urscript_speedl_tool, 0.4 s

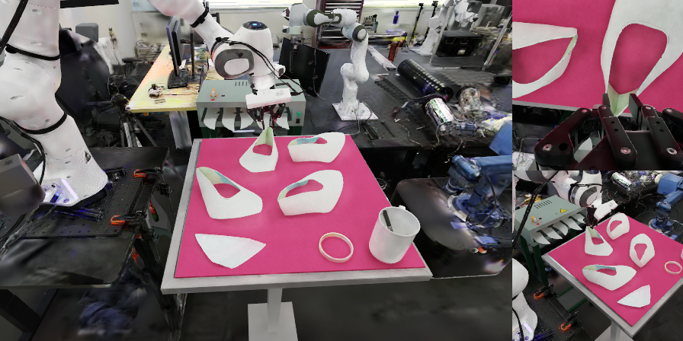R 42 508 892, 14 98 14, -99 15 -7, 31. Camera 632, 0 63 78, 100 0 0

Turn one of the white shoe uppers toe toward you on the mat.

speedl(in_tool([-0.002, -0.003, 0.006, -0.01, 0.00, -0.02]), a=5)
rq_move(164)
